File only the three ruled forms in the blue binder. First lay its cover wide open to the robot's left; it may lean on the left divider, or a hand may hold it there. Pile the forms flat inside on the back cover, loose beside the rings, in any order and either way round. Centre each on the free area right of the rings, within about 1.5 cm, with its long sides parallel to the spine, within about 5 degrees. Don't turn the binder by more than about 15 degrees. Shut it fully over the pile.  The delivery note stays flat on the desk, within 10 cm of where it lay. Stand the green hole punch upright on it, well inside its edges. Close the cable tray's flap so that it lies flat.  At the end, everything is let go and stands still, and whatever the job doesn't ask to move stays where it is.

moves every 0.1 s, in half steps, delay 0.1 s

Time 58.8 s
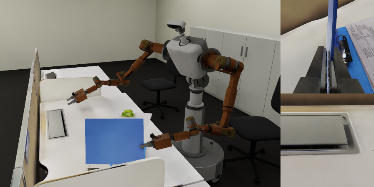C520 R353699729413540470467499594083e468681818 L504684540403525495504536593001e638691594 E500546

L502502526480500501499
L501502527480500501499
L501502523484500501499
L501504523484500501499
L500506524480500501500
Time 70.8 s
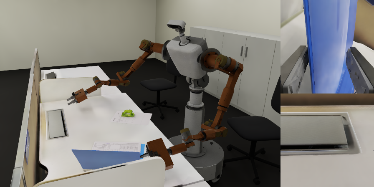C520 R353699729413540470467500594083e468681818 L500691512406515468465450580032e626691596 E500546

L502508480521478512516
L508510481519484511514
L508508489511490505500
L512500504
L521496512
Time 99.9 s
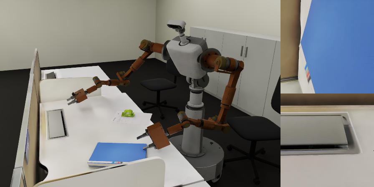C520 R353699729413540470467499594083e468681818 L504699574409542496540589520081e641697618 E500546

L558444497
L557460498
L544470499
L524486500
L507498500
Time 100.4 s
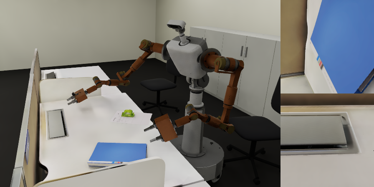C520 R353699729413540470467499594083e468681818 L515688574409541496540590519081e646696617 E500546

hold
Le504498491
Le504498491
hold
hold
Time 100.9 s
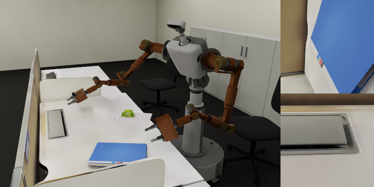C520 R353699729413540470467499594083e468681818 L516688574409542495540590519081e647696616 E500546

hold
hold
hold
hold
hold
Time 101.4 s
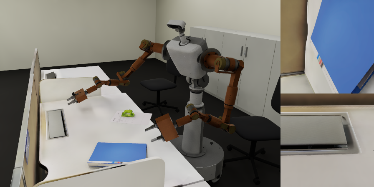C520 R353699729413540470467499594083e468681818 L516688574409542495540590520081e647696616 E500546

hold
hold
hold
hold
hold
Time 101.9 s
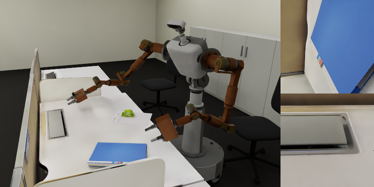C520 R353699729413540470467499594083e468681818 L516688574409542495540590520081e647696616 E500546

done
